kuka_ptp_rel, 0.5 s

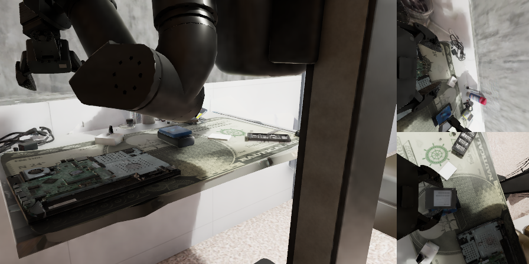R joints -56 -29 73 -91 23 -15 90, 371 -49 83, -17 6 -98, 30 95 1, 70. L joints 20 11 28 -153 -13 74 -55, 374 335 212, 77 -22 -60, -27 -96 1, 92. Camera -418 504 306, 76 -59 -27, -61 -79 0

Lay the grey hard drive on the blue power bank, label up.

R: PTP_REL {A1 -7.49, A2 9.17, A3 8.19, A4 15.77, A5 -1.43, A6 -19.27, A7 -4.27}
R: GRIP(29.2)
